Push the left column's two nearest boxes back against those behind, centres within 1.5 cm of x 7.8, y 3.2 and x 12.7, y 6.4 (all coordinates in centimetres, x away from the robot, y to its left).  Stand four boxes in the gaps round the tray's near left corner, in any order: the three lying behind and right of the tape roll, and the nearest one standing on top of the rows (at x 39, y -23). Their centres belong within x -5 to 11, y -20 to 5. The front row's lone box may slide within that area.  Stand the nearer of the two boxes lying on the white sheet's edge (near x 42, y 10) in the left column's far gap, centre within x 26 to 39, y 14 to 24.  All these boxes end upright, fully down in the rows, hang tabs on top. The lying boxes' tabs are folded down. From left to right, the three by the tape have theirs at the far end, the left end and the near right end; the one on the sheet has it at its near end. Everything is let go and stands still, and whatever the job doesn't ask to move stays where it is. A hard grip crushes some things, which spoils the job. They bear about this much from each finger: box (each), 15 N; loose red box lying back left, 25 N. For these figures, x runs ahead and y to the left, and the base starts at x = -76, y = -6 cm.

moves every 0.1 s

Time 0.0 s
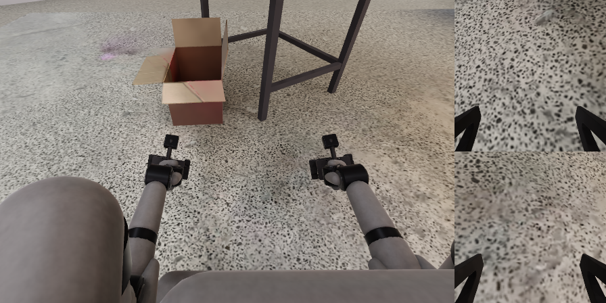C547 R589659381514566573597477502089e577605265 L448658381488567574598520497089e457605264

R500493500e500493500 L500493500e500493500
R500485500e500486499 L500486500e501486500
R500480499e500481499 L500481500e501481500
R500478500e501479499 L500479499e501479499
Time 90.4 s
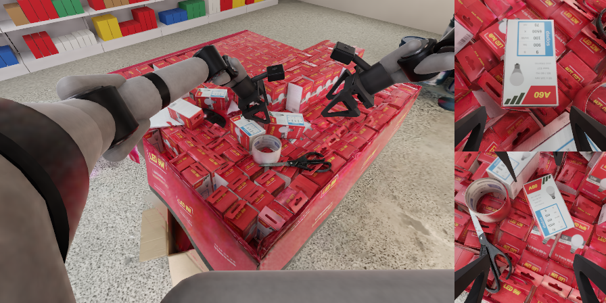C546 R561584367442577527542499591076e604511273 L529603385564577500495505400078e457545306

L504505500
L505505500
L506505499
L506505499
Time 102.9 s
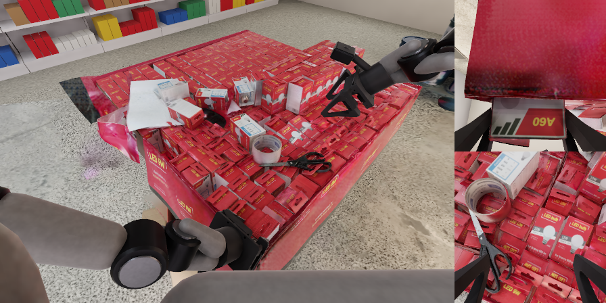C546 R561584367442577527542499591077e604511273 L514617300556568548430508571058e422523269

L493500506
L495499505
L494500506
L494499507
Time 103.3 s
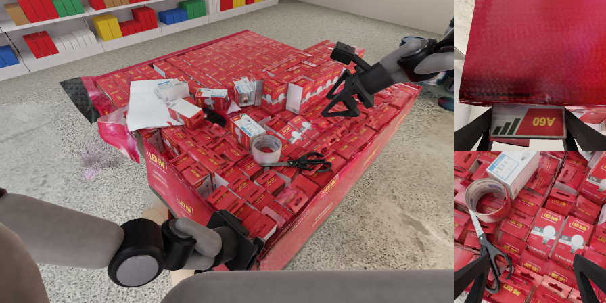C546 R561584367442577527542499591077e604511273 L512618300556568547431508571058e421523269

L493498509
L494498508
L494498508
L494498509
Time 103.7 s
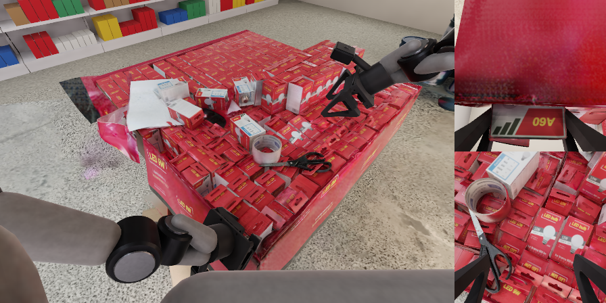C546 R561584367442577527542499591077e604511273 L511618302556568547431508572058e421523268

L493498510
L494498508
L494498508
L494498509
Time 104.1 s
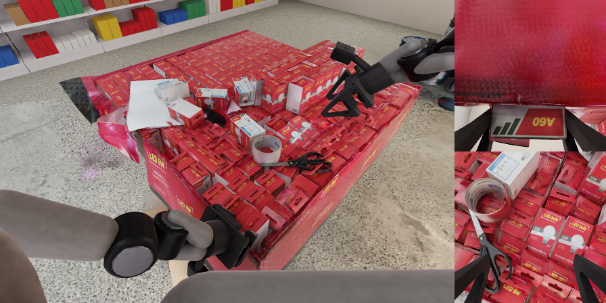C546 R561584367442577527542499591077e604511273 L509618304556568547431508572058e421522267

L492499510
L494498508
L493498508
L493499508
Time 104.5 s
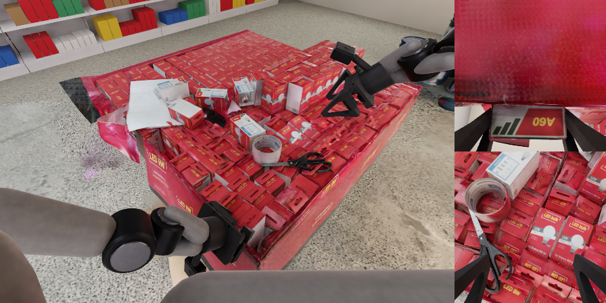C546 R561584367442577527542499591077e604511273 L507618306556568547431508572058e421522267

L492499510
L493499508
L493499508
L493499508
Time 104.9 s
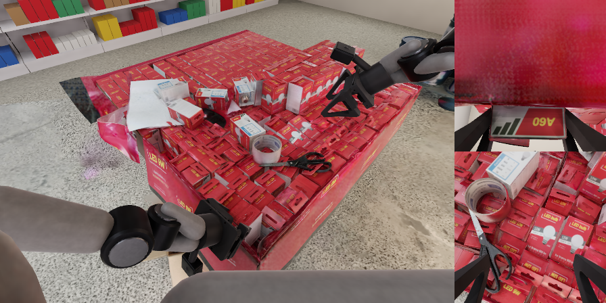C546 R561584367442577527542499591077e604511273 L506618307557568547431508572058e421521267

L491499510
L492499508
L495499505
L497498504
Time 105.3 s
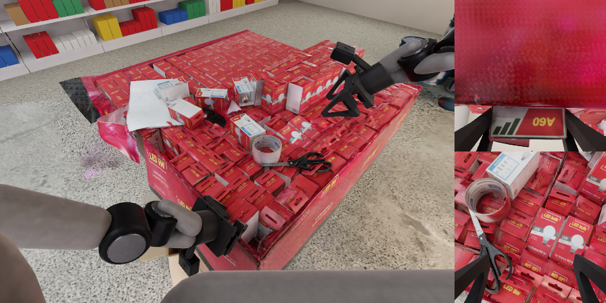C546 R561584367442577527542499591077e604511273 L504619309556568547431508572058e421521266

L497498504
L497498504
L497498503
L498498502
L500498501
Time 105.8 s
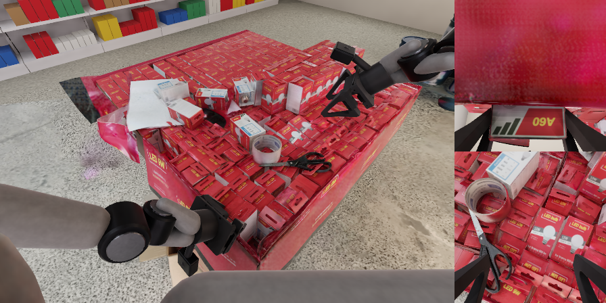C546 R561584367442577527542499591077e604511273 L503618310556568548430508571058e421521266

hold
hold
hold
R491501502498505498500 L501499500501501500511
R482503504496509497500 L501499500501501500511
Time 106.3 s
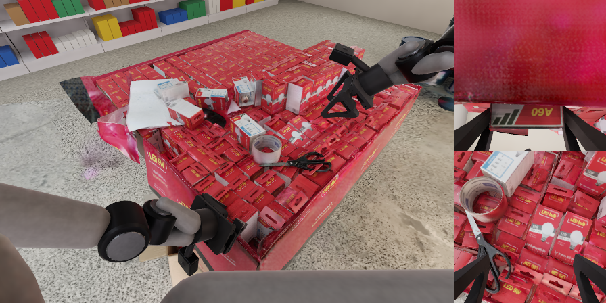C546 R561586368446579529548501588077e603511275 L503618310556568548430508571064e421521266

R465505506493514494500 L501498499500500500507
R453505506491517492500 L501498499
R443504507490518491500 L500491499
R444504508489519491500 L500484499
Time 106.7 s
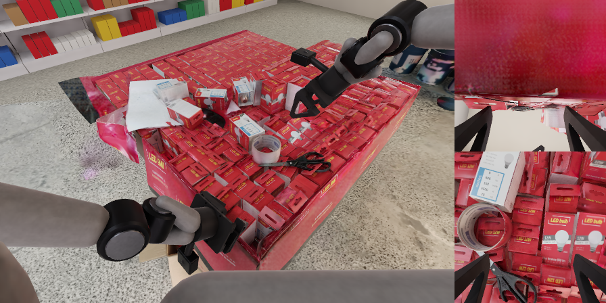C546 R544589370464588530571505571077e593512286 L504616310556567548430507571067e421519264

R446511509490520490500 L500471501500501501500
R444516509490519491500 L500463502500502501500
R448528503492510495500 L503452511501506503509
R455530503496503498500e457513520 L504449516500509506510
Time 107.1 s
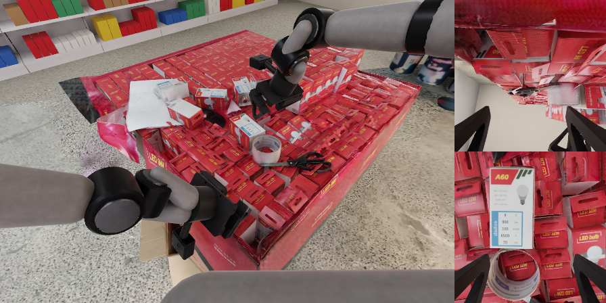C546 R523597374479594526584504553077e575518300 L504600312557570544434506575073e421510256

R473524503e468505510 L506445519501511507506
R483516504 L507448517500511507500
R489503504 L506456514500510506500
R495500502 L505464512500509505500
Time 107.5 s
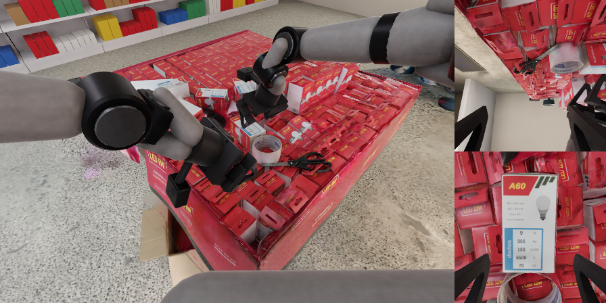C546 R518603374481595525585504553077e567521302 L507580320557574536445501584076e424502253

R499498502e491489497 L504475508499506504500
R500498502e489487497 L504482506499504503500
R498496502 L502493501499503502500
R495493504
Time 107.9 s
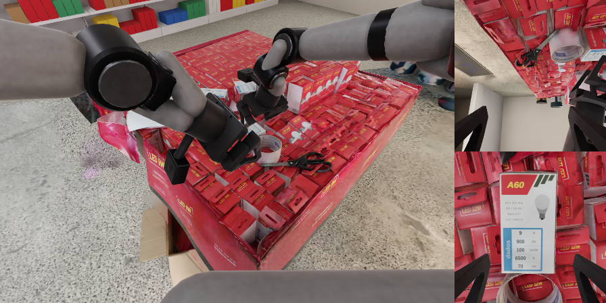C546 R518603374480595525585504552077e565519302 L508573322556576533450499586076e426499254

L500502498
L500502499
L499503499
L499502499
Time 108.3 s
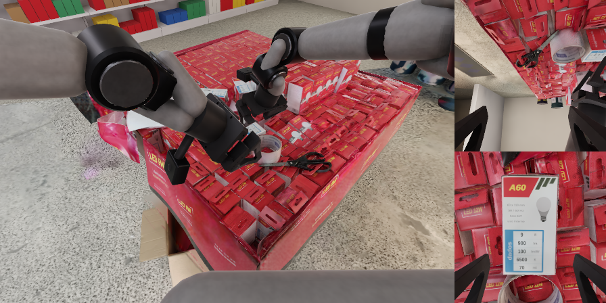C546 R518603375480595525585504552077e564518302 L508573322556576533450500587076e426499255

hold
hold
hold
hold
R498501501
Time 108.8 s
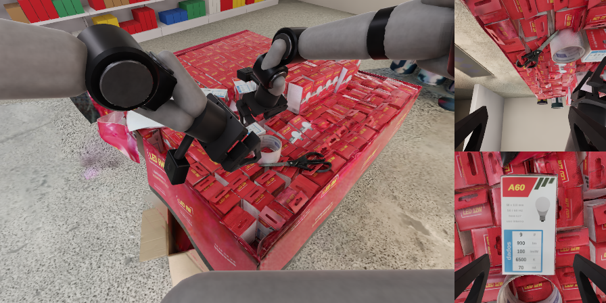C546 R518603375480595525585504552077e564518302 L508573322556576533450500587076e426499255

R496503503499500500500
R495504504498500500500
R495504503497500499500e483500502
R495505500497500499500e484500501
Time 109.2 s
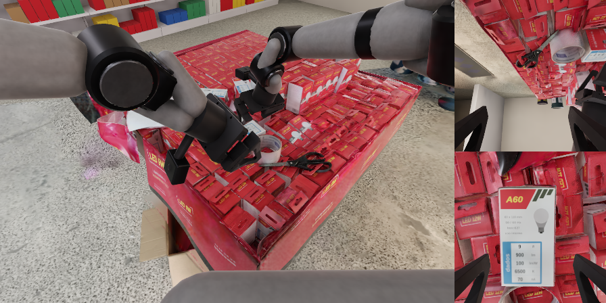C546 R516604377480595524586505551077e559519303 L508573322556576533450499587076e426499255

R496506499
R496505500498499500500
R499506500
R500507499
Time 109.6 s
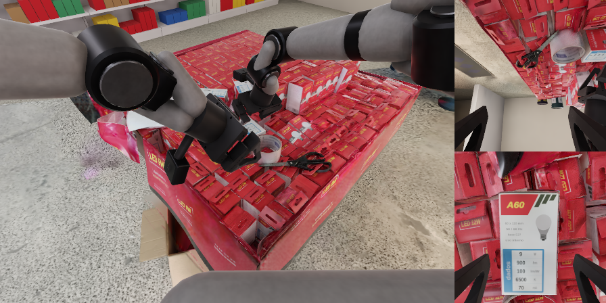C546 R515606378480595524586505552077e556521303 L508573322556576533450499587076e426499255

R498508498
R498508499
R498507500e492502501
R498507500e491502500
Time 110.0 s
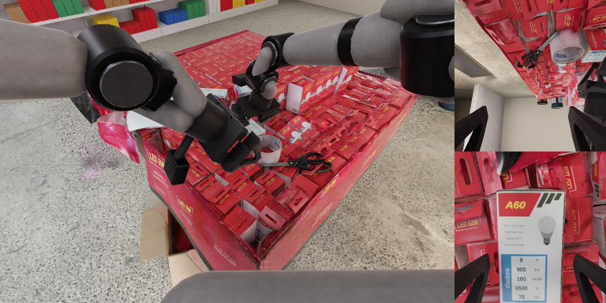C546 R515610378481596522585505552077e554522304 L508573322556576533450499587076e426499255

R498507500
R496506501
R498507501
R498508500
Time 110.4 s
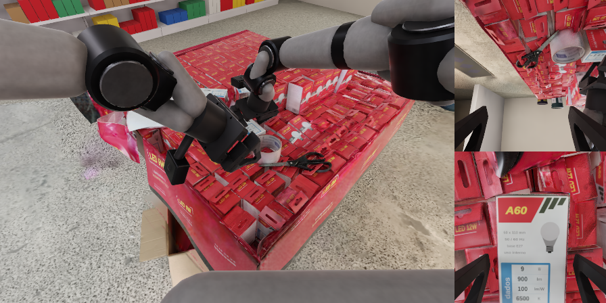C546 R514611379480595522585505552077e552524304 L508573322556576533450499587076e426499254

R499508501
R499508501
R499508501
R499505500499500500495
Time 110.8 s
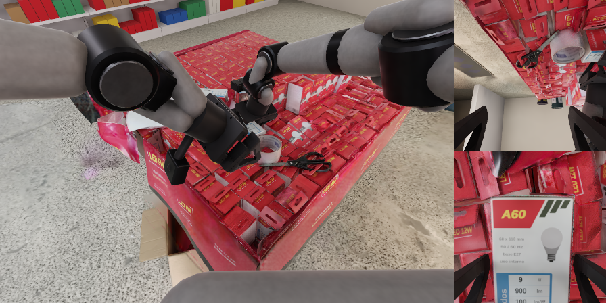C546 R514614379481596522585505552076e551525304 L508573322556576533450499587076e426499255

R499502500500500500495
R500500499500500500493
R500500499500500500493
R500500499500500500493
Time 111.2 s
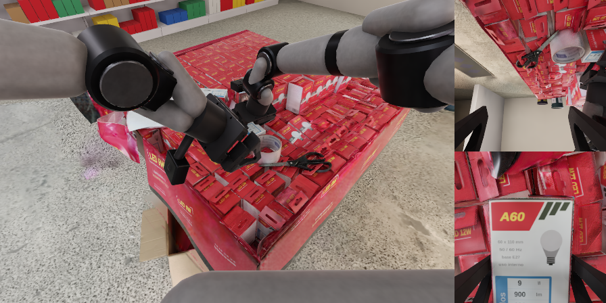C546 R514614380480595522586506551065e551526305 L508573322556576533450499587076e426499255

R500500499500500499493
R500500499500500499493
hold
hold
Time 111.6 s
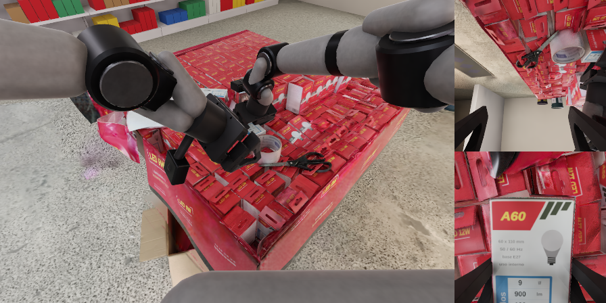C546 R514614380481596523586505551058e551526305 L508573322556576533450499587076e426499255

hold
hold
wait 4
R500491500
R500482500
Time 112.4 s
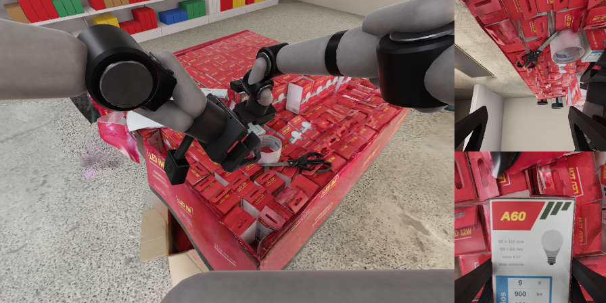C546 R513614379481596522586505552058e551525304 L508573322556576533450499587076e426499255

R500468499
R501456503
R502456505
R502461503
